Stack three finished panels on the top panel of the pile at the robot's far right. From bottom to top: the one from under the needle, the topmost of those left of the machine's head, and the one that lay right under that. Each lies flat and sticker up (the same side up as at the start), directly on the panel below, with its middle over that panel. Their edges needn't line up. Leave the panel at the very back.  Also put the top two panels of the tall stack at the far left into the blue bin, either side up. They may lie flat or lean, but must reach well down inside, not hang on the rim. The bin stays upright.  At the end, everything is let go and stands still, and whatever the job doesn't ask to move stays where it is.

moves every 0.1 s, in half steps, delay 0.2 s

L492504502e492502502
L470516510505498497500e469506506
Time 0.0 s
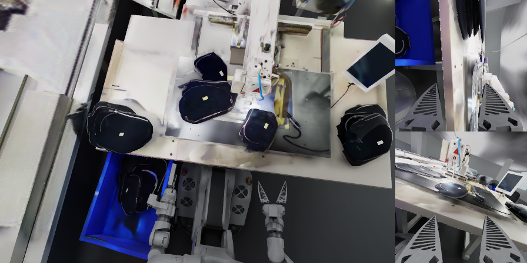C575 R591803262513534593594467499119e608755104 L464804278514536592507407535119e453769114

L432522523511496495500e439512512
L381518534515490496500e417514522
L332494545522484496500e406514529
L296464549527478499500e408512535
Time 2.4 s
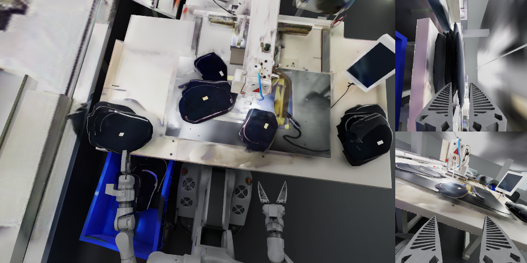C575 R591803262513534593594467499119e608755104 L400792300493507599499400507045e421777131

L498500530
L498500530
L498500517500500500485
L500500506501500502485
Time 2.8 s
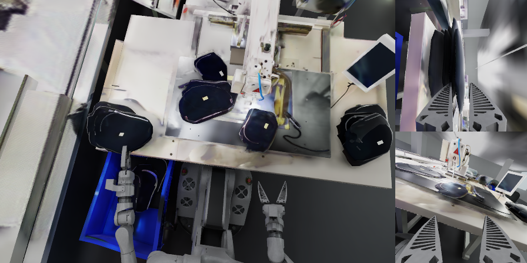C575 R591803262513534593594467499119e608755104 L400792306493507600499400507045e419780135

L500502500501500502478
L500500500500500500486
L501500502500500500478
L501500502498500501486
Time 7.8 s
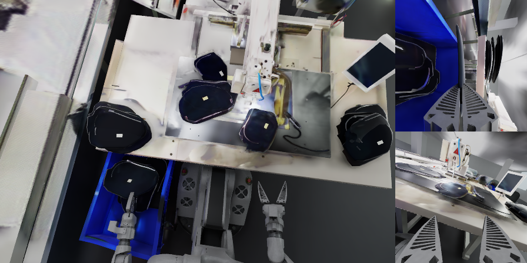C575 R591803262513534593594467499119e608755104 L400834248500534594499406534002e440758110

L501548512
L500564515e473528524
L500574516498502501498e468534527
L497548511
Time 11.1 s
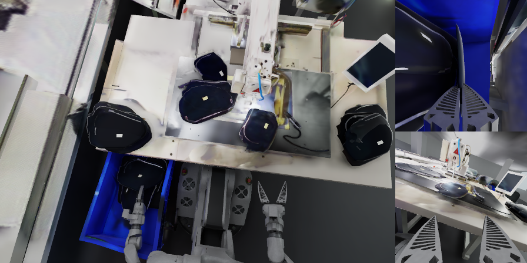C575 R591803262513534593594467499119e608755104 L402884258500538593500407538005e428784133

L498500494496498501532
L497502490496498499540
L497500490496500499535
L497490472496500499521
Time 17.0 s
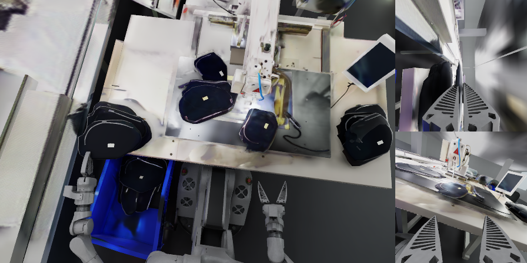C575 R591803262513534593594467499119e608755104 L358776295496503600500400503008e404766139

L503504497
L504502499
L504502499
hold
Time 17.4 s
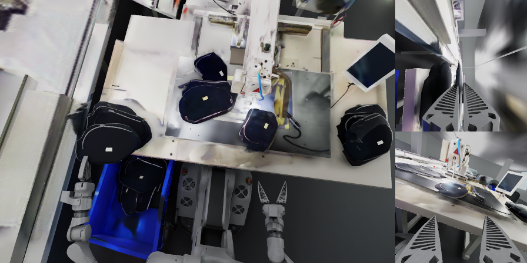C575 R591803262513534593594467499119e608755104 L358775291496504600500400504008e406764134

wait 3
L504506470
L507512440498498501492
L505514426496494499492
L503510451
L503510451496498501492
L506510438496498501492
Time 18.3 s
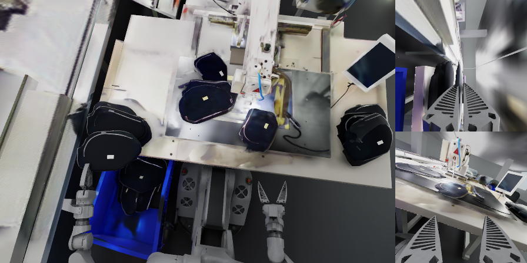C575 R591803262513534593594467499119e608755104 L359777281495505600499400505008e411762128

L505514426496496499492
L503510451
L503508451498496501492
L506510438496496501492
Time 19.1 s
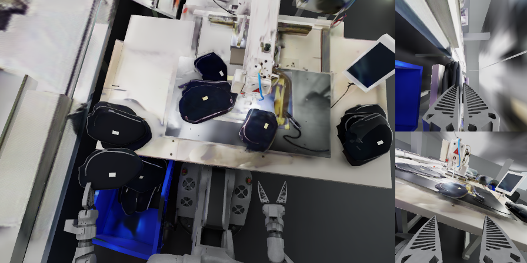C575 R591803262513534593594467499119e608755104 L362782258491510599498401510008e425756115

L512548474492496500492
L514566484490498501492
L511558487492498500492
L510556497494498500492
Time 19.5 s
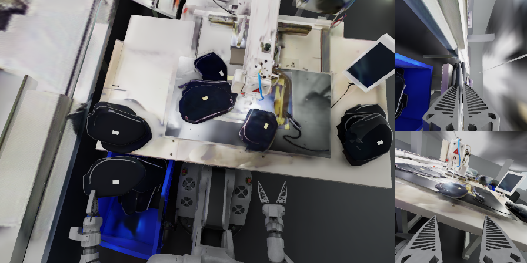C575 R591803262513534593594467499119e608755104 L365791250489516598498401516008e431755112

L512566505492496500492
L510570508492496500492
L505544505
L505544505494498500492
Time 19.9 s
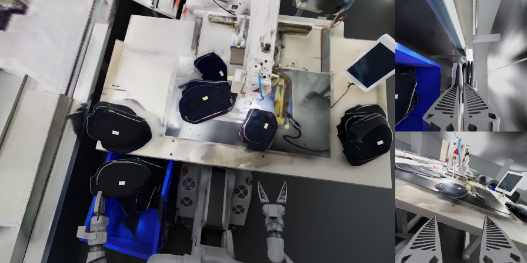C575 R591803262513534593594467499119e608755104 L368804249488522597497402522008e434759112

L505564505491496498492
L510574508491496498492
L503546505e499508504
L503546503494498502492e495504503
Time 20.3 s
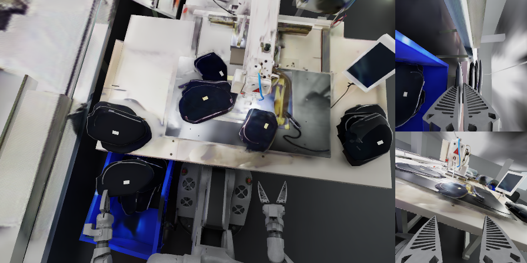C575 R591803262513534593594467499119e608755104 L371815250487527595495404527008e436762114

L505564503490498503492
L507574504490496501492
L502546506496496499492
L502546506496498499492
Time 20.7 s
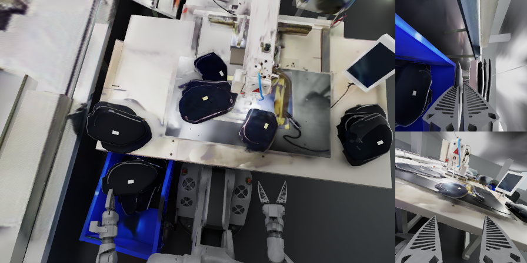C575 R591803262513534593594467499119e608755104 L373825251486531594495405531008e436765115

L503564505494498500492e491514511
L506572509494498500492e489516513
L499544504
L498544507
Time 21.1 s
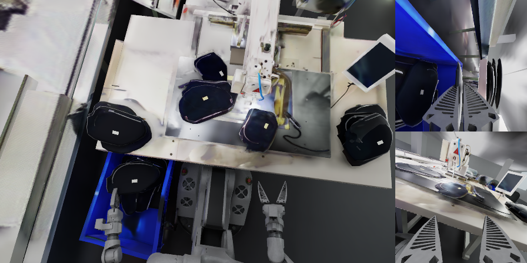C575 R591803262513534593594467499119e608755104 L375838252485536592493407535008e436769117

L502564508497498503492
L503574510
L498542509e488514516
L498546509e482514517
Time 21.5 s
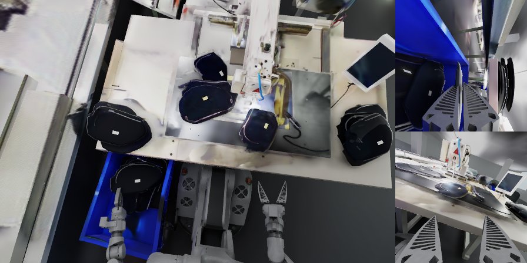C575 R591803262513534593594467499119e608755104 L376850253484538591493407537008e435773120

L496562507
L496574507
L496544509
L497540511
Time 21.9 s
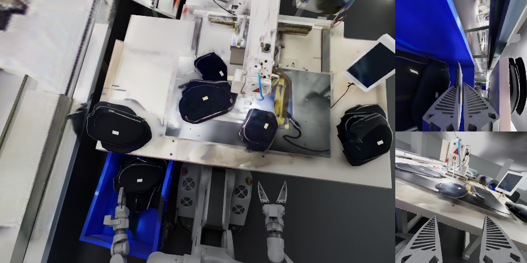C575 R591803262513534593594467499119e608755104 L376861254484538591493408537008e432777124

L496548509
L499548511
L497538511
L498524509
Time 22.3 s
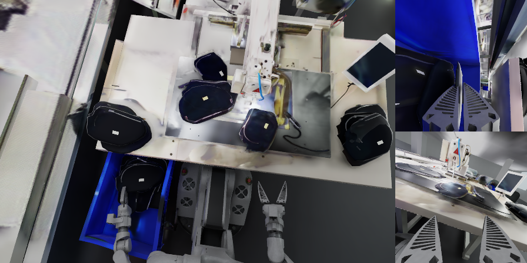C575 R591803262513534593594467499119e608755104 L376871255484538591493407537008e430781129

L498520507
L498520509
L498520509
L498514509
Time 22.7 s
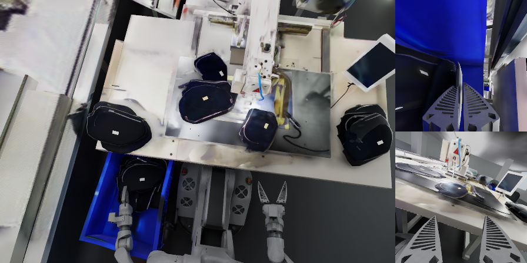C575 R591803262513534593594467499119e608755104 L376876256484538591493407537008e429784132

L500512506
L500512506
L500512506
L498512507
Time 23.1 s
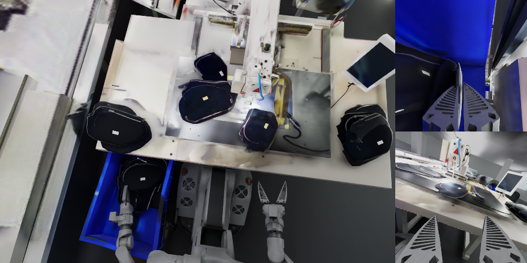C575 R591803262513534593594467499119e608755104 L377879257484538591493407537008e428785134

L497510505
L499506504
L499502504
hold
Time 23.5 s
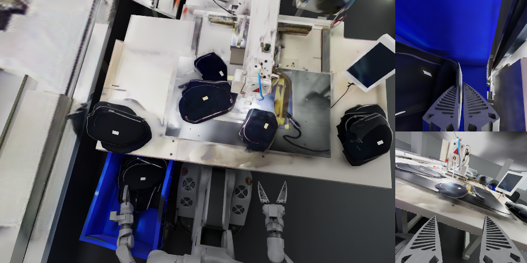C575 R591803262513534593594467499119e608755104 L376881257483538591493407537008e428786135

hold
hold
hold
hold
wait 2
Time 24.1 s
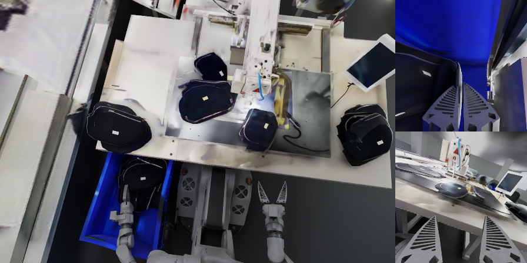C575 R591803262513534593594467499119e608755104 L376881258483538591493407537008e428786135

L501500498500500500520
L501500496498500499520
L501502496498500499540
L500500494498500499532
L500498492498500499540
L500496492498500499534
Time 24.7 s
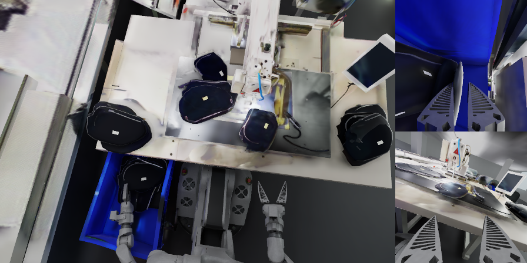C575 R591803262513534593594467499119e608755104 L377881258484539591494408538037e428786135

L503490474495498497520
L507482457495498497507
L508464452
L505450457
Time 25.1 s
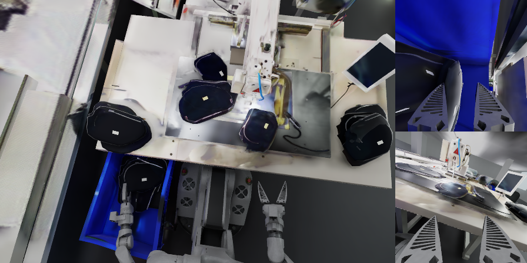C575 R591803262513534593594467499119e608755104 L377880255484542590493409541082e429784132

L504424470504500499500
L504404478508500500500
L504398482506500500500
L502398485504500501500
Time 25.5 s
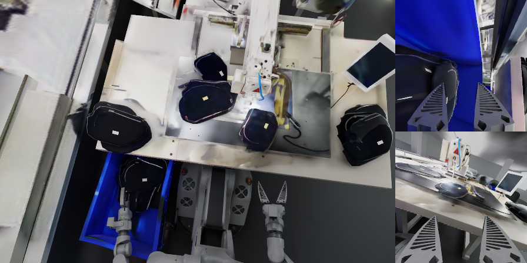C575 R591803262513534593594467499119e608755104 L378868249484540590493408540083e433777124

L504396491
L504396493e506432459
L504396493e498426461
L499398490
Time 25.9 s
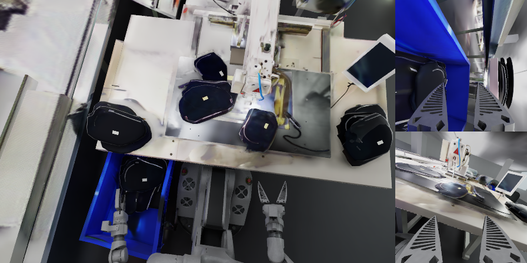C575 R591803262513534593594467499119e608755104 L378847248484537591494407536083e437768116

L500438494
L503482495
hold
hold
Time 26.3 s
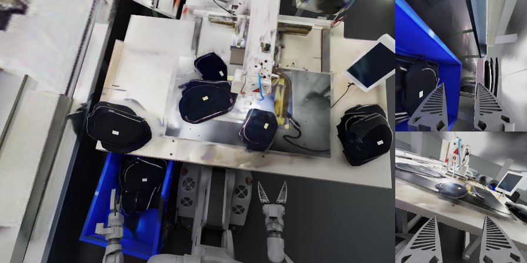C575 R591803262513534593594467499119e608755104 L378831247484537591494407537083e437757111

hold
hold
hold
hold
R499496511498502515495
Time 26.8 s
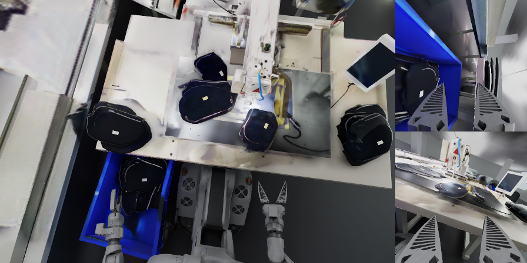C575 R591803262513534593594467499119e608755104 L378831247484537591494407537083e437757111

R497490519498506532495
R499480527500508537492
R502480529500508537495
R502480529501506535492e479560520
R500480529501506535494e488556526
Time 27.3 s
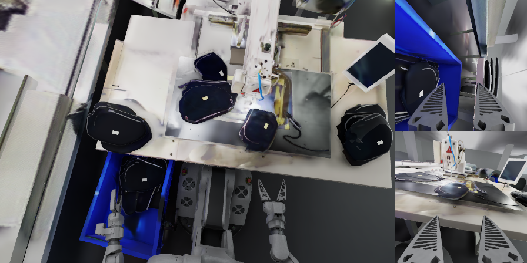C575 R590802265508539592599488496109e605762105 L378831247484537591494407537083e437757111

R503482528499508535491
R503482528499508535494
R504482530499508535492
R506482529499508535495
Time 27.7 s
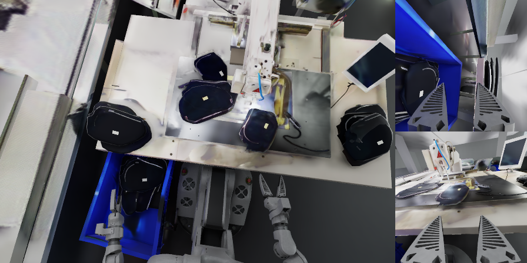C575 R589800270501542591598515492096e604771110 L378831247484537591494407537083e437757111

R506482529499508535491e522520535
R503482528499508535494e523514533
R503482528499508535492
R503482528499508535495
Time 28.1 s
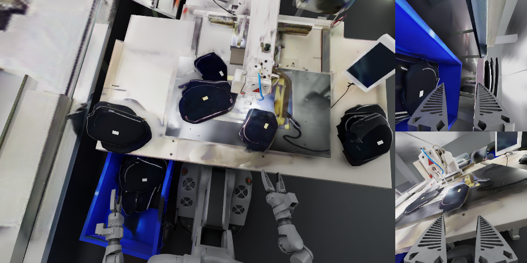C575 R589798275495543590591538487086e606777116 L378831247484537591494407537083e437757111

R506482529499508535491
R504482532499508535494
R505484534498508538491
R501486535498508538494
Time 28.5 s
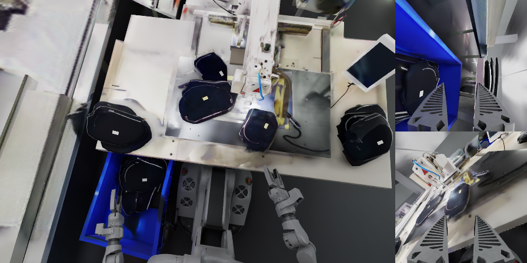C575 R588795280487542590575563481072e609781123 L378831247484537591494407537083e437757111

R502488537497510536492
R500488539497510536495
R500490548497510536491
R500492554497510534494
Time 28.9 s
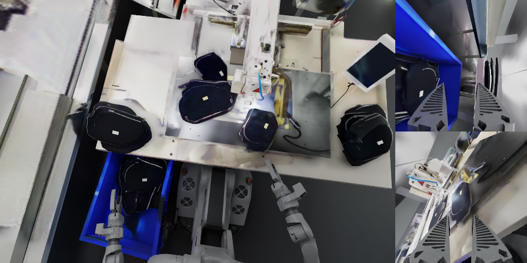C575 R587793287481540589554581475060e611785130 L378831247484537591494407537083e437757111

R501496564496512530492
R500500570495512526495
R501496566496510522500
R503494555496508516494
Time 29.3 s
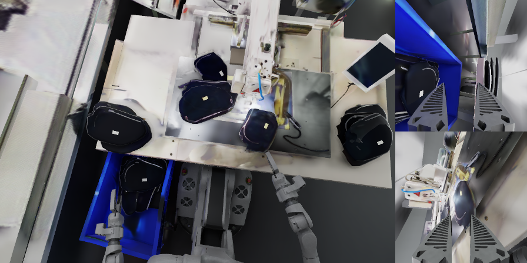C575 R586794295478539589533589469049e612789139 L378831247484537591494407537083e437757111

R502496545497506511494e519500547
R502496537498506509500e518496535
R502498529498504509500
R500498523500502506500
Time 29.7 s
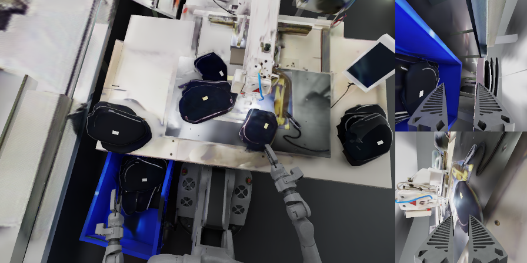C575 R586795306478540589520591464039e614791151 L378831247484537591494407537083e437757111

R501498520499504504500
R498498517499504504500
R500498515499502504500e514492513
R501500512e515488510
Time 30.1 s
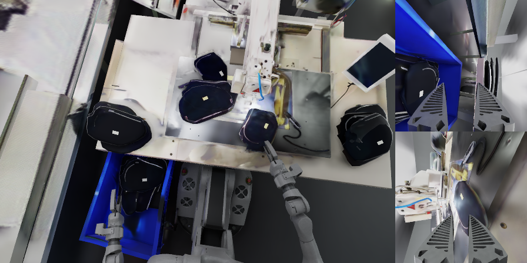C575 R585796311478540589514591462039e616792155 L378831247484537591494407537083e437757111

R501500512499502504500
R499500513
R500498508
R501498504
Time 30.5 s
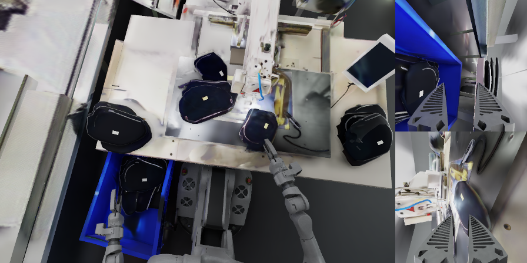C575 R585796313478540589512591461039e617791158 L378831247484537591494407537083e437757111

hold
hold
R494510524496500501500
R488518547
R493512560498502499500
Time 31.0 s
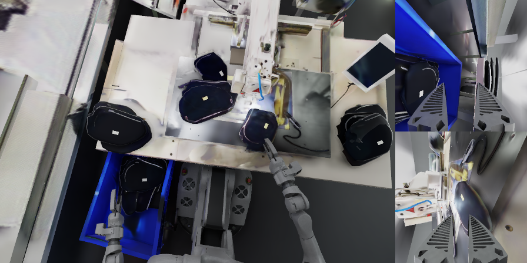C575 R585796314478540589511591461039e617791158 L378831247484537591494407537083e437757111

R496510563497502497500
R500508552e509492556
R503506541499502498500e509490539
R504512522
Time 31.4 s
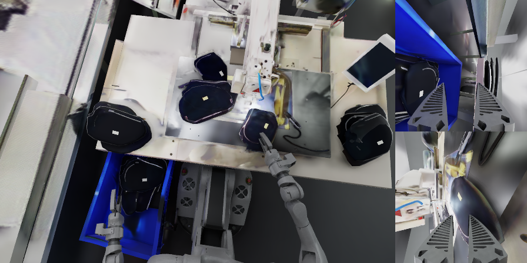C575 R581802325478545587511590457039e617792170 L378831247484537591494407537083e437757111

R503514512
R501522504
R500528500
R500524494
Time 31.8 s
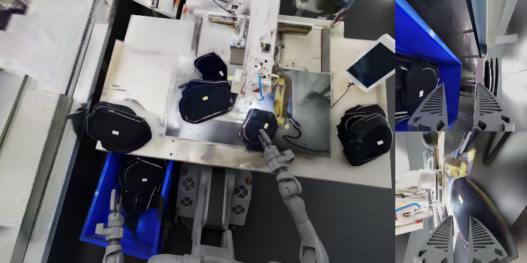C575 R582804329479544587511590457039e618791174 L378831247484537591494407537083e437757111

R503520487
R509518458
R515516432500498500500
R505522443
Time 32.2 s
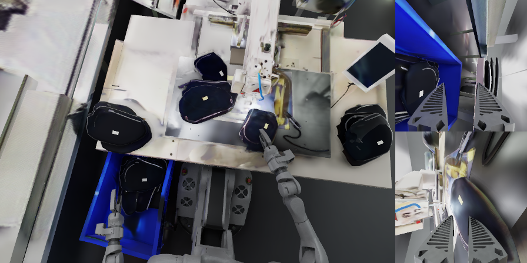C575 R583805328479543588511590459039e618791172 L378831247484537591494407537083e437757111

R497498457
R499460465
R507466450502500501500
R513488434509500502500
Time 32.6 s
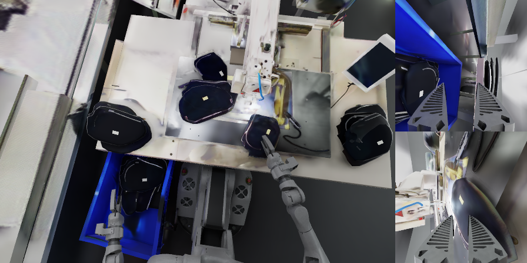C575 R585802319478542588511591459039e620789161 L378831247484537591494407537083e437757111

R505516434505498503500
R506524432505498503500
R512518428509500504500
R512522428507500504500
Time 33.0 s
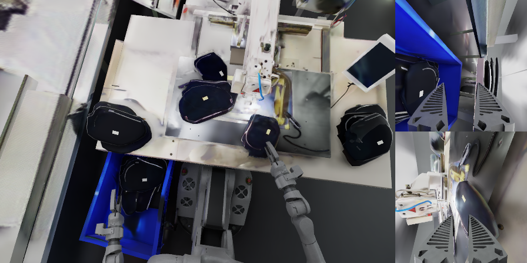C575 R588797309478537590510593465039e618788149 L378831247484537591494407537083e437757111

R504520455
R503524466502500499500
R506520467504500499500
R507524465502500501500
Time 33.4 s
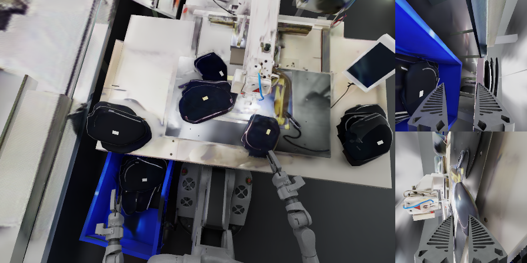C575 R590799298477531592508595470039e612786135 L378831247484537591494407537083e437757111

R507520471
R506518478502500499500
R505514482
R507512486
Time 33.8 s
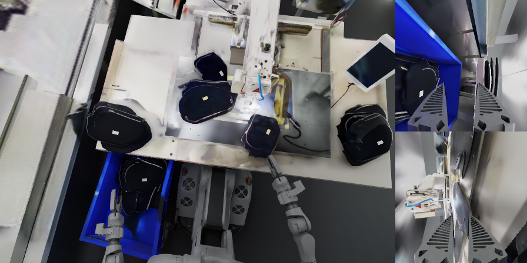C575 R591802293477529593507596472039e608785128 L378831247484537591494407537083e437757111

R505510488
R503508489502500499500
R505508486
R505510486
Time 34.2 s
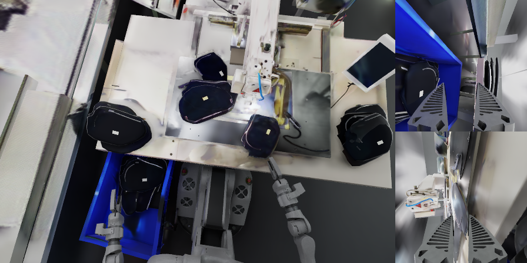C575 R591804291477528593507596473039e607784125 L378831247484537591494407537083e437757111

R504508491
R503504495
hold
hold
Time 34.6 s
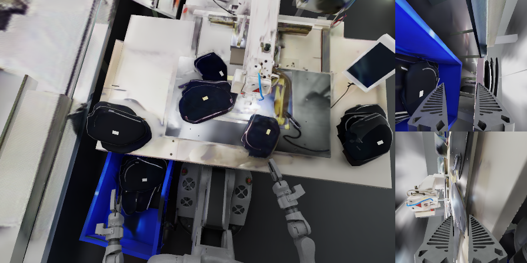C575 R592805289477527593507596474039e606784124 L378831247484537591494407537083e437757111

hold
R501516510
R498530521
R495526528
R498512532
R496502530
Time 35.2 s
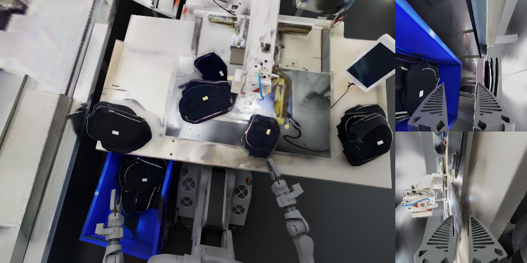C575 R591809291477528593507596473039e606785125 L378831247484537591494407537083e437757111

R496498530
R496498530
R498496530
R498496530
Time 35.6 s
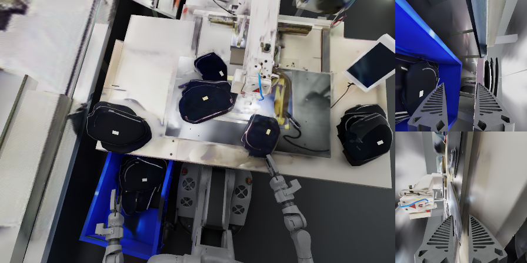C575 R590811296477528593507596473039e607788130 L378831247484537591494407537083e437757111

R496498530
R499496519504500501488
R502494508509500502488
R499496502509500504481
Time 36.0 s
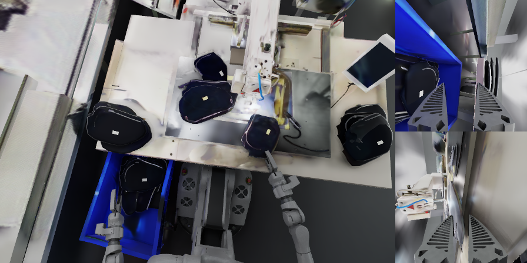C575 R589811301477527593507596474036e608790135 L378831247484537591494407537083e437757111

R496498501509500504488
R496500499509500502482
R498504499509500502485
R498486494514500505489
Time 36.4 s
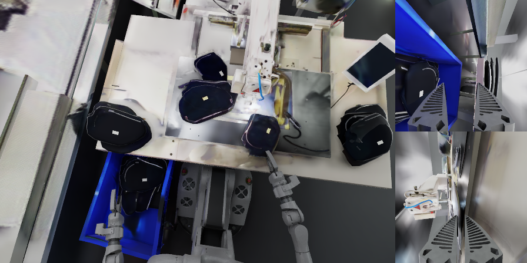C575 R590808302477519595505598481014e606791135 L378831247484537591494407537083e437757111

R499468490518500505490
R507456473514502505492
R518446458509506502493
R517442450507506502493
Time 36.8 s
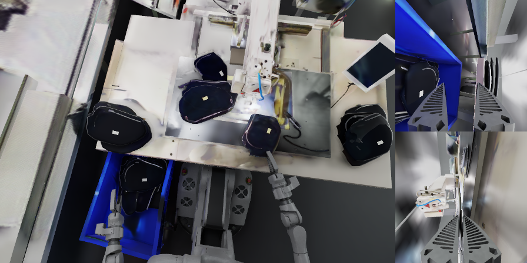C575 R590803301477508597503600492008e604791132 L378831247484537591494407537083e437757111

R519442447505506503493
R510470466
R496496486e486498487
R497502497
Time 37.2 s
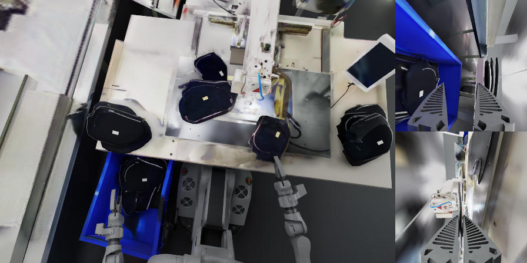C575 R595791292481503598502600497008e601787124 L378831247484537591494407537083e437757111

hold
hold
R499496502
hold
